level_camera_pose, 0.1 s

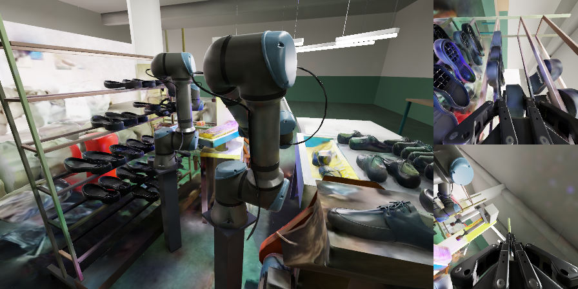R 207 9 931, -9 -53 85, 56 -73 -40, 6. L -414 224 1395, -95 -1 -30, 0 -100 0, 34. Camera 523, 0 33 94, 100 0 0
R552502483491447585556427460006 L396556599405499470500400500034

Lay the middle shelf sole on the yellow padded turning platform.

R552502483491447585556427461000 L397555598404499473501400499010
